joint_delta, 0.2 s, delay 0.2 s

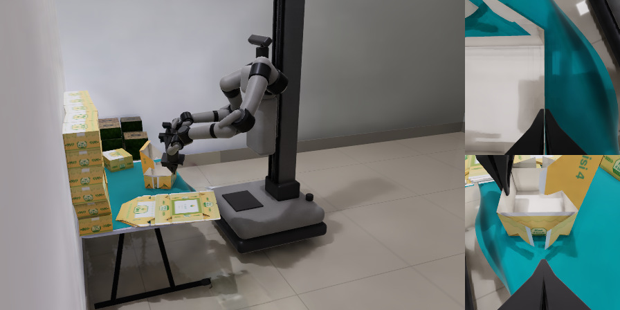R joints 27 42 21 -122 14 11 -68, 452 -218 106, 40 79 -47, 89 -45 0, 0. L joints -39 26 -62 -89 -17 17 -62, 467 -27 59, -10 -35 -93, -90 44 -7, 1. Torso joints 244. Base. Camera 915 1801 824, -36 -87 -34, -93 38 0

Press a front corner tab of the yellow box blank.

R471441415608475392516540 L502501500501499500503499 B500500500
